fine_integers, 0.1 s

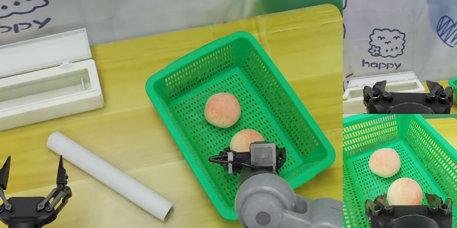R 414 -205 53, 55 -16 -82, -16 -98 8, 87. L 414 205 239, 95 -17 -25, -18 -98 -1, 89. Camera 121 23 1091, 36 -7 -93, -20 -98 0
41423,-20462,5344,28757,-2000,8875,8654,41421,20467,23920,23993,-2225,18578,8938

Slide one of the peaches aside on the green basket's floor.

41922,-20411,4410,28772,-1989,8861,7869,41421,20467,23920,23993,-2225,18578,8940
